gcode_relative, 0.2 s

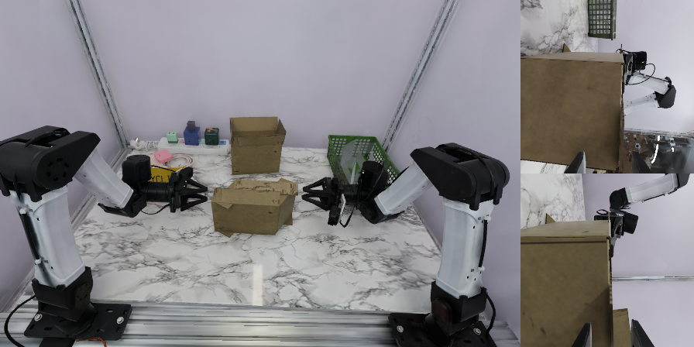R 314 -124 134, -2 100 -3, 2 3 100, 29. L 302 176 127, 9 -99 -8, 5 -8 100, 33. Camera -207 31 640, 77 -2 -64, 1 -100 5

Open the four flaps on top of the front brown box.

T1 G91 G1 X-0.9 Y1.2 Z-0.1 A-0.1 B0.3 C0.5 S28.9
T2 G91 G1 X0.0 Y0.0 Z-0.1 A0.0 B0.0 C0.0 S32.3
